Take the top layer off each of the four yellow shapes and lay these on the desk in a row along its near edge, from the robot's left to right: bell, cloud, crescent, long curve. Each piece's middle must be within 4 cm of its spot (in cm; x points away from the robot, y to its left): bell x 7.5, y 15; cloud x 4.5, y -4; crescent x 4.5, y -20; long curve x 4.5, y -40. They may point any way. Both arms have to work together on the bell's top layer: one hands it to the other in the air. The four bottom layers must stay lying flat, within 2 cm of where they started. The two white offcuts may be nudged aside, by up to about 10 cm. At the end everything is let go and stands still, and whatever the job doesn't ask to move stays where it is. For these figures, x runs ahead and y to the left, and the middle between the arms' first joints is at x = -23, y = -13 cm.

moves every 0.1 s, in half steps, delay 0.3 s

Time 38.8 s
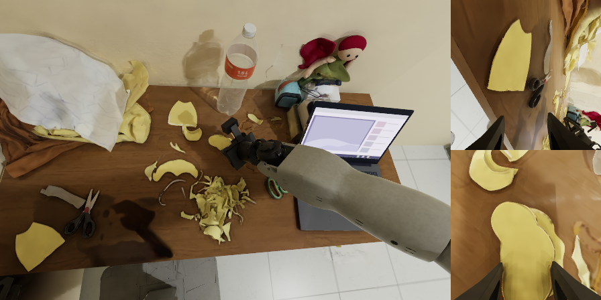C568 R523662318462582543573499568045e617568232 L402659227519550584511414549039e441597091

hold
hold
R502496502
hold
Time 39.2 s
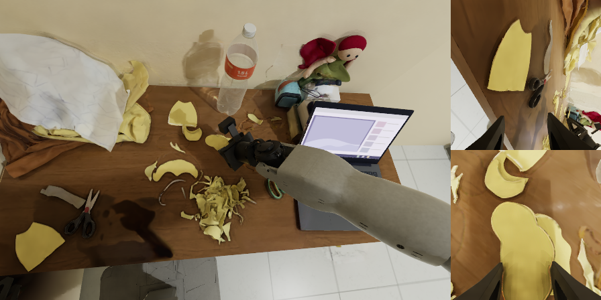C568 R521661317460582542573500569045e618567232 L402659227519550584511414549039e441597091

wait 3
R479500479500494500500
R457500458500488500500
R459500462500490500500
R461500461500490500500
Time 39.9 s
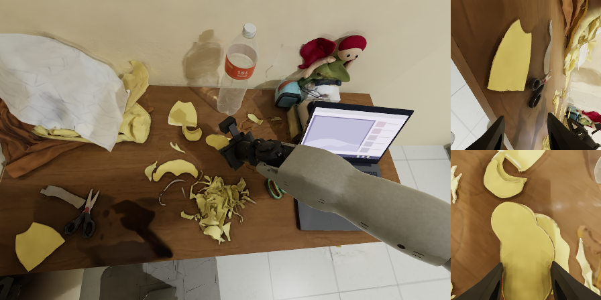C568 R521661316460582542573500569045e618567232 L402659227519550584511414549039e441597091

R454500454500488500500
R441500442500484500500
R455504456500488500500
R457504458500488500500
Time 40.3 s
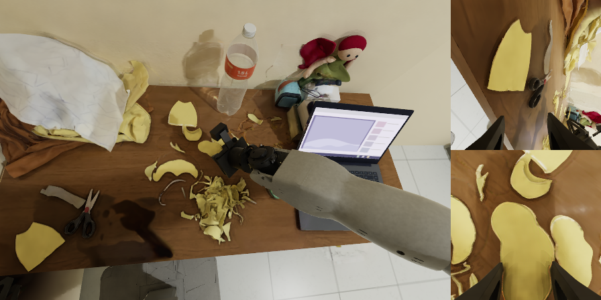C568 R514659309458581540568499574045e617568232 L402659227519550584511414549039e441597091

R454502454500488500500
R441500442500484500500
R454502454498488502500e490524499
R455502456498488502500e490526497
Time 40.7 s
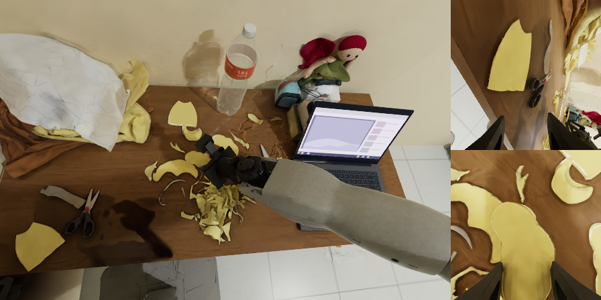C568 R506659301455582536561499579045e616570233 L402659227519550584511414549039e441597091

R452504447500488500500
R444508434498486500500
R454504452498488502500
R453500456500488500500
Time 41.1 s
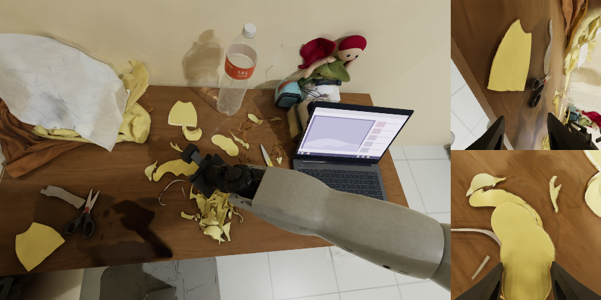C568 R497659293452582532555499584045e614574233 L402659227519550584511414549039e441597091

R452498453500486500500
R441498444500484500500
R454500454500488502500
R452498453500488502500
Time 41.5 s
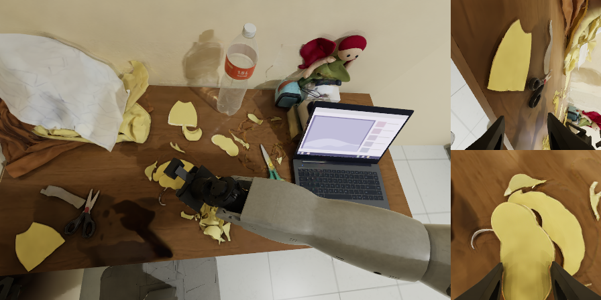C568 R489659284450582529548499588045e612577235 L402659227519550584511414549039e441597091

R452500451500488500500
R443500444500486500500
R451498455500488502500
R453498456500488502500e477532503
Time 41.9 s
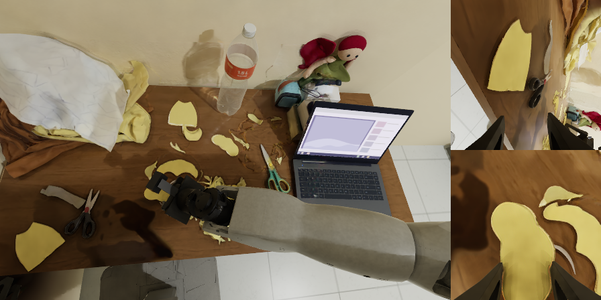C568 R481659276448582524541499591045e608580237 L402659227519550584511414549039e441597091

R452500451500488500500e473536503
R444502438498484502500
R452500449498488502500
R455500458500490502500
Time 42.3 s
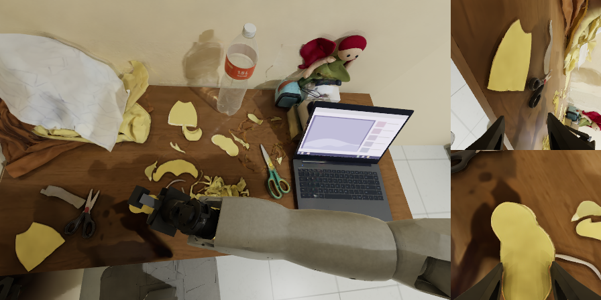C568 R472658268447582520534499594045e604585239 L402659227519550584511414549039e441597091

R450504451500488500500
R443506442500486500500
R452504451500488502500
R459512462499494504500
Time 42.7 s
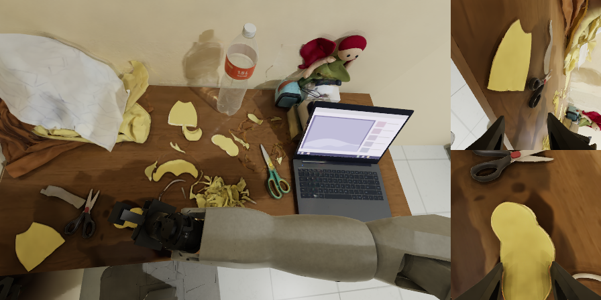C568 R464659259446582516526499596045e599590241 L402659227519550584511414549039e441597091

R468524470
R468530468
R468524464
R477514477
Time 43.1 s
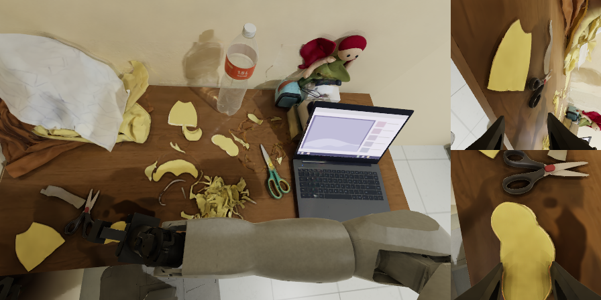C568 R456661252444582513522500598045e593596242 L402659227519550584511414549039e441597091

R487516488e487520488
R493520495e492518487
R495522491
R493518491
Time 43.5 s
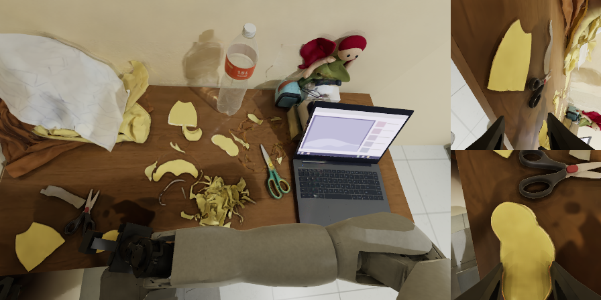C568 R451664247444582512521500598045e589600241 L402659227519550584511414549039e441597091

R491514491
R491512491
R495514491
R497516496
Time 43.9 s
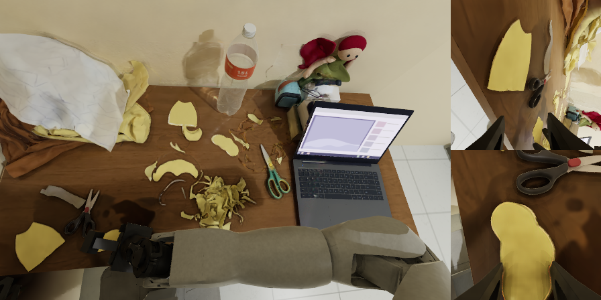C568 R451668247444582513522500598045e588602240 L402659227519550584511414549039e441597091

R496510497500500500515
R499506496500500500515
R497502494500500500510
R497502494
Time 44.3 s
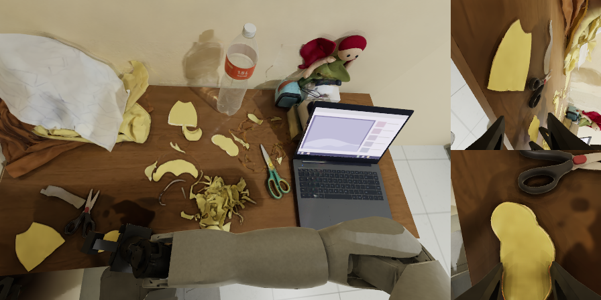C568 R451670247444582513522500598048e588603239 L402659227519550584511414549039e441597091

R497500496
R497500496
hold
hold
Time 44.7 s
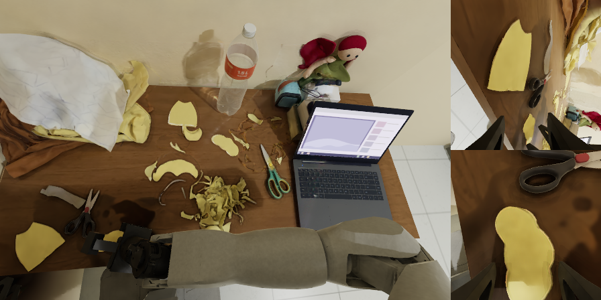C568 R451670246444582512522500598058e587603239 L402659227519550584511414549039e441597091

hold
hold
hold
R500484500
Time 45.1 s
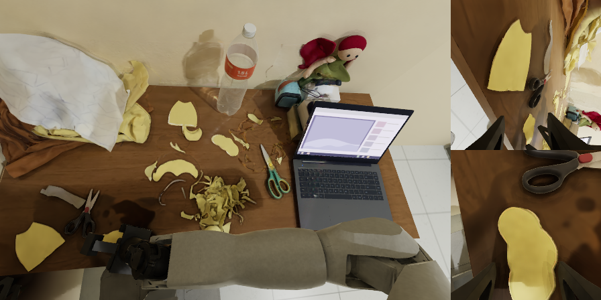C568 R451670246444582512522500598058e587603239 L402659227519550584511414549039e441597091

R500468500
R508440515500498500495
R518422533500496500495
R530438560502496500490
R537460573504496501490
R540476576502498498491
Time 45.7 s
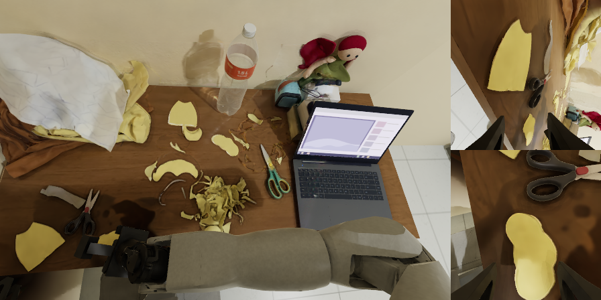C568 R452659248443582510519501598052e590599241 L402659227519550584511414549039e441597091

R529488552
R525494554502498500500
R531498558
R539498574502498498500
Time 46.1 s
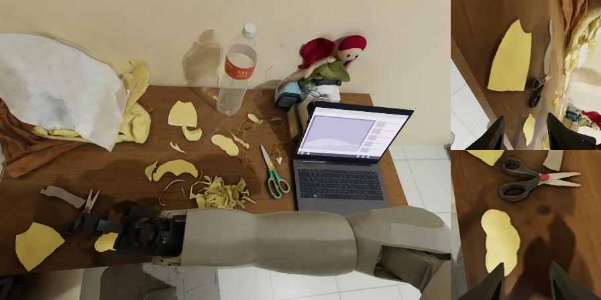C568 R458655259444582510518500598042e594592245 L402659227519550584511414549039e441597091

R532498563
R529498558504498499500
R531500558
R539502572500498500500
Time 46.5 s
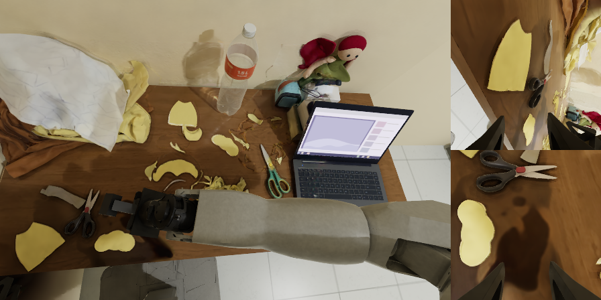C568 R463656269444583510516499599042e598586247 L402659227519550584511414549039e441597091

R532500561
R531498558502498498500
R529498558
R536500575502498500500e508488499
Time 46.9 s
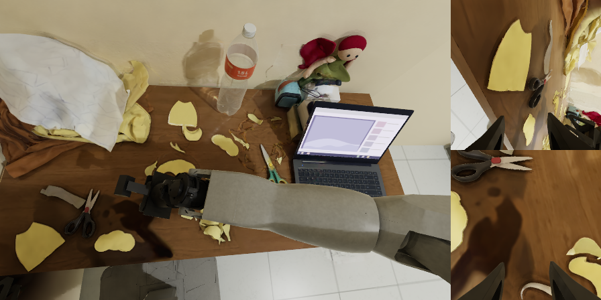C568 R468656279444582508514500599042e599582248 L402659227519550584511414549039e441597091

R527496558e507496495
R529500552502500500500
R534510545498496500500
R541506570500496498500
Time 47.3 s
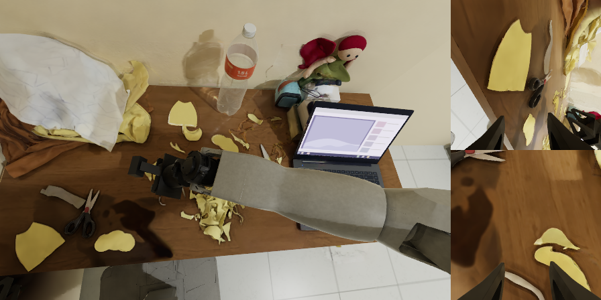C568 R473654292443581509512497599042e601579249 L402659227519550584511414549039e441597091

R526494562
R526490560
R529496558500496502500
R539504570e495498505
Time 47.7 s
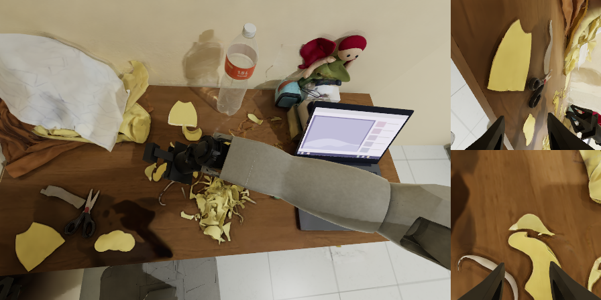C568 R479657300443582506509499600042e601577250 L402659227519550584511414549039e441597091

R529498558e496502503
R522498551502498500500
R526510546
R538512567500496498500
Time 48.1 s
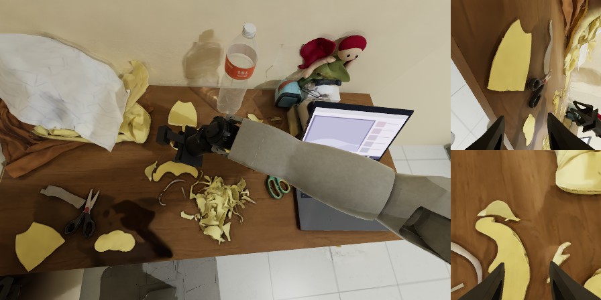C568 R485656312442582505507498600042e600575252 L402659227519550584511414549039e441597091

R525500554
R518502549
R513514536
R515520538
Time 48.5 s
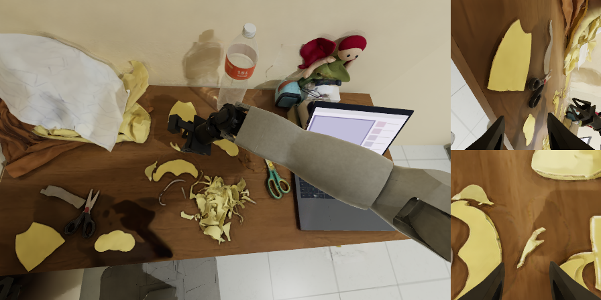C568 R491660320443582503505499600042e599575253 L402659227519550584511414549039e441597091

R516518528
R511512524
R504506513e494510499
R503508508e494512497
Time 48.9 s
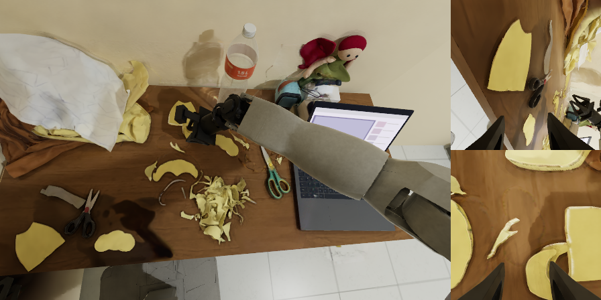C568 R493662327443582504505499600042e597576255 L402659227519550584511414549039e441597091

R502514502
R504522499
R503520496
R502516500
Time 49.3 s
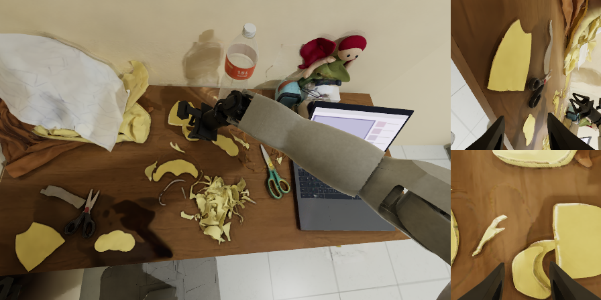C568 R494663330443582504505498600042e595577256 L402659227519550584511414549039e441597091

R500514502
R502510502
R500506500
hold
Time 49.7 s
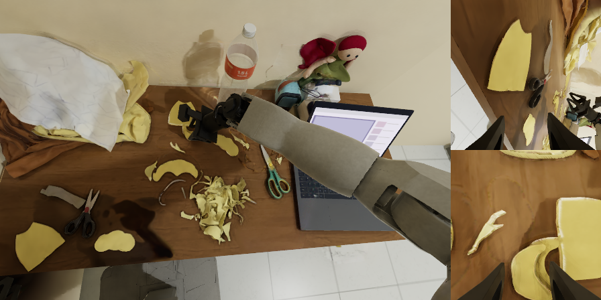C568 R494666330443582504505498600042e594579256 L402659227519550584511414549039e441597091

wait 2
R502508498
R503516496500498500500
R501520494
R501514496
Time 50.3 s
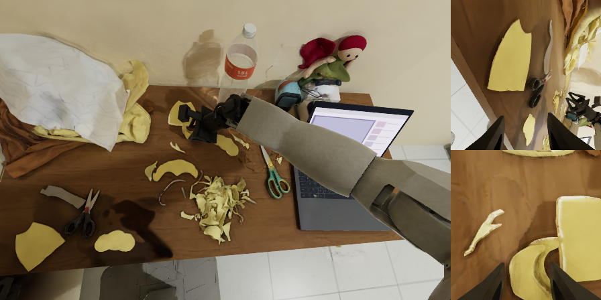C568 R494667330442582504505498600042e594579256 L402659227519550584511414549039e441597091

R498510498500498500500
R500512502
R500516500
R500514498
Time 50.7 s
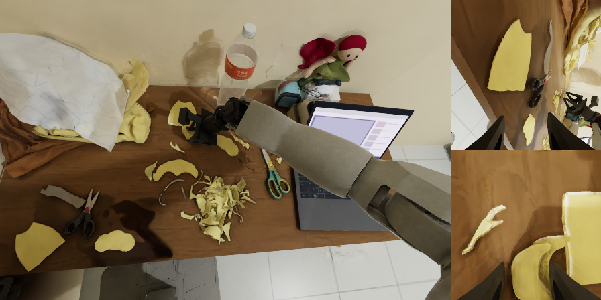C568 R494670329443582503503498600042e593580256 L402659227519550584511414549039e441597091

R501508496
hold
hold
hold
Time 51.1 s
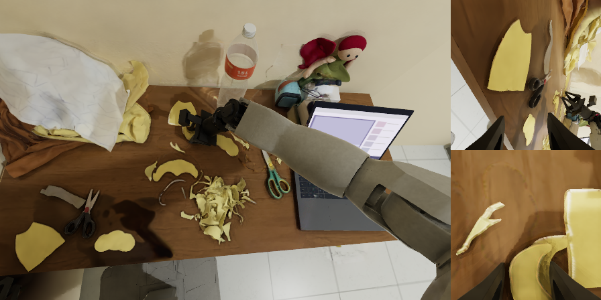C568 R494672329442582503503498600042e592581256 L402659227519550584511414549039e441597091

R500502500500500500495
R500502500500500498495
R500502500500500498490
R500502502500500500490
R500502502500500500490
R501502504502500500490
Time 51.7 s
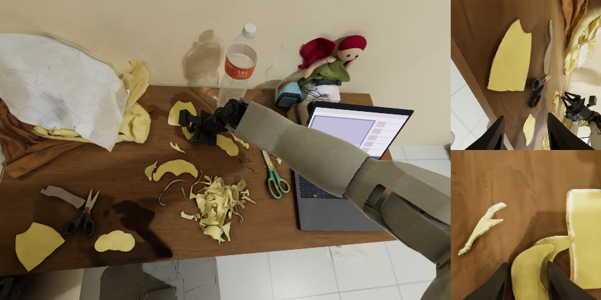C568 R494672329442582502502499600034e592581256 L402659227519550584511414549039e441597091

R501502504502500498490
R502502502500502498495
R502500502500502500495
R502490502500500500495
